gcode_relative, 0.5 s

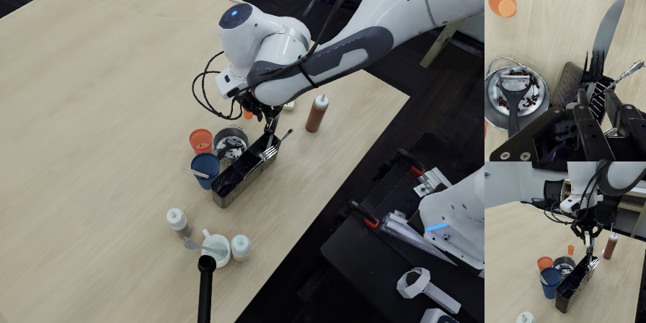R 533 194 191, -16 -16 -97, -91 -35 21, 23. Camera 211 593 921, 32 -32 -89, -69 -72 0

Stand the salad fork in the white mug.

G91 G1 X0.1 Y0.2 Z-0.3 A0.0 B0.0 C0.0 S23.6
